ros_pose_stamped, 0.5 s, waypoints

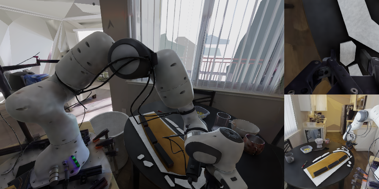R 470 -423 15, 0 1 -100, 90 43 0, 46. Camera 57 -507 627, 52 76 -39, 83 -56 0
pose: {position: {x: 0.4704, y: -0.4229, z: 0.0146}, orientation: {x: -0.535, y: -0.845, z: -0.004, w: 0.004}}
gripper: {position: 0.0464}

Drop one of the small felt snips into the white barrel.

pose: {position: {x: 0.4688, y: -0.4227, z: 0.0120}, orientation: {x: -0.535, y: -0.845, z: -0.003, w: 0.002}}
gripper: {position: 0.0469}
